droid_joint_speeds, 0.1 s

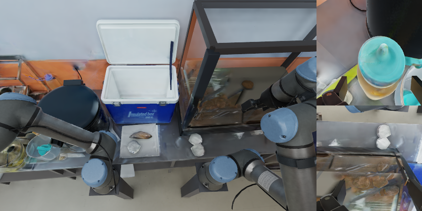R joints -75 -43 -102 -115 88 189, 189 -400 628, 18 1 -98, -10 100 0, 87. L joints -8 -133 -82 -83 61 136, 344 858 197, 43 -46 -78, -74 -67 -1, 88. Camera -164 24 1234, 54 -3 -84, -3 -100 2

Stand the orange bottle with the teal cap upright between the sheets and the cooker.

[0.00, 0.00, 0.00, 0.00, 0.00, 0.00, 0.01, -0.03, -0.02, -0.08, 0.11, -0.02, -0.03, 0.00]
